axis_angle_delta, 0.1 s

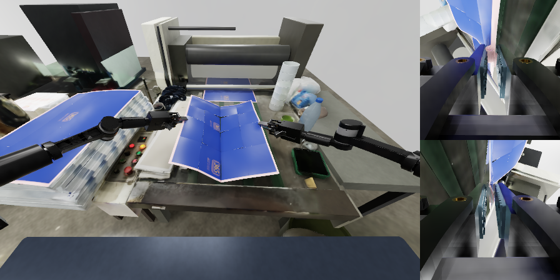R 734 -283 150, 71 64 -28, 2 38 92, 9. L 747 147 177, 63 -65 -42, 2 55 -83, 9. Base. Camera 110 1 647, 71 0 -70, 0 -100 -1

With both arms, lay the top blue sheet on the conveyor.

right position: 0.4 -1.0 -0.7; rotation: -0.79 0.53 -0.30 1.0; gripper: 0.0
left position: 0.4 -0.9 -0.6; rotation: 0.97 -0.15 -0.17 1.1; gripper: 0.0
base: 0.0 0.0 0.0
